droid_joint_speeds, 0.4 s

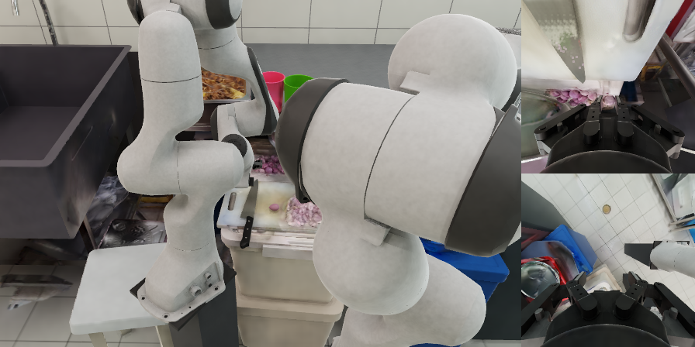R joints 0 -40 1 -154 -1 113 45, 329 -232 292, -2 -2 -100, -100 -1 2, 85. L joints 41 9 -20 -158 159 147 -34, 386 394 43, 58 41 -70, -57 82 1, 25. Camera -434 -312 829, 63 49 -60, 61 -79 0

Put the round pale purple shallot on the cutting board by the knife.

[0.00, 0.00, 0.00, 0.00, 0.00, 0.00, 0.00, 0.00, -0.03, -0.15, -0.01, -0.34, 0.11, -0.17, -0.19, 1.00]
